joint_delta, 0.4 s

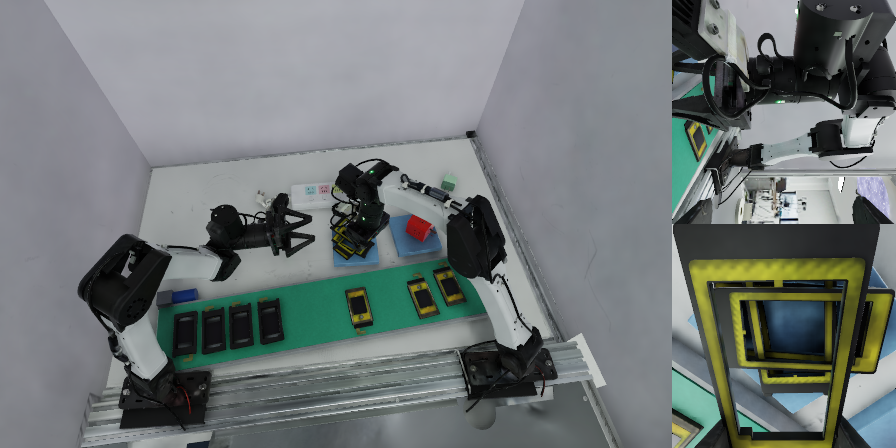R joints 41 132 115 -72 -5 -6, 335 -92 88, -4 8 -100, 73 -68 -8, 57. L joints -32 106 45 62 54 -92, 298 51 216, 6 -100 0, 1 0 100, 82. Camera -180 -6 967, 55 -1 -84, -6 -100 -3

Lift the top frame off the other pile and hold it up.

R456389377593302572485 L500500500500500500501
